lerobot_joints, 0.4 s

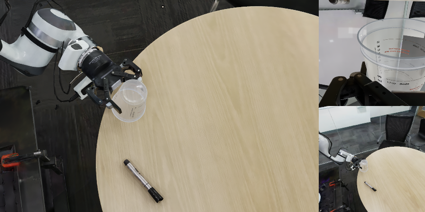R joints 88 82 -34 -95 -35 99 149, 445 192 97, 49 -87 10, 87 49 -1, 80. Camera 413 -234 1114, 9 36 -93, 97 -23 0
{"j1.pos": 88.5, "j2.pos": 81.8, "j3.pos": -33.6, "j4.pos": -95.3, "j5.pos": -34.7, "j6.pos": 99.4, "j7.pos": 148.6, "grip.pos": 90}

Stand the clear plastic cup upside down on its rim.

{"j1.pos": 88.9, "j2.pos": 82.8, "j3.pos": -34.0, "j4.pos": -94.7, "j5.pos": -34.3, "j6.pos": 99.2, "j7.pos": 148.6, "grip.pos": 89}
